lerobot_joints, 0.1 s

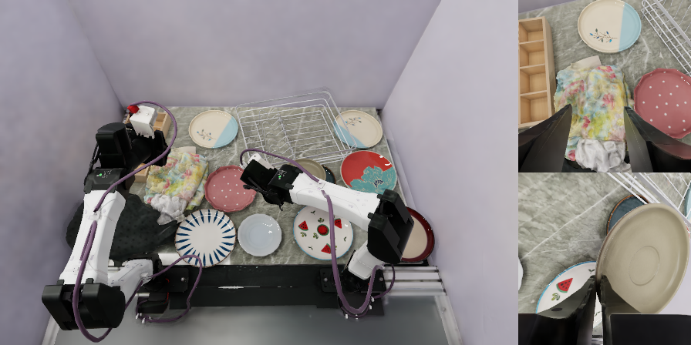R joints 56 93 74 -54 37 2, 255 -97 161, 64 -13 -75, 54 -62 57, 8. L joints 2 59 59 -27 16 8, 326 281 280, 87 -23 -43, -26 -97 0, 54. Camera -174 3 955, 52 -2 -85, -1 -100 2
{"right_j1.pos": 56.1, "right_j2.pos": 93.0, "right_j3.pos": 73.9, "right_j4.pos": -54.1, "right_j5.pos": 37.2, "right_j6.pos": 2.0, "right_grip.pos": 9, "left_j1.pos": 2.0, "left_j2.pos": 59.2, "left_j3.pos": 59.1, "left_j4.pos": -27.2, "left_j5.pos": 15.7, "left_j6.pos": 8.0, "left_grip.pos": 62}

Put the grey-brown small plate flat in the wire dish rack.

{"right_j1.pos": 48.4, "right_j2.pos": 89.1, "right_j3.pos": 77.3, "right_j4.pos": -48.6, "right_j5.pos": 32.7, "right_j6.pos": -16.2, "right_grip.pos": 0, "left_j1.pos": 2.0, "left_j2.pos": 59.2, "left_j3.pos": 59.1, "left_j4.pos": -27.2, "left_j5.pos": 15.7, "left_j6.pos": 8.0, "left_grip.pos": 62}
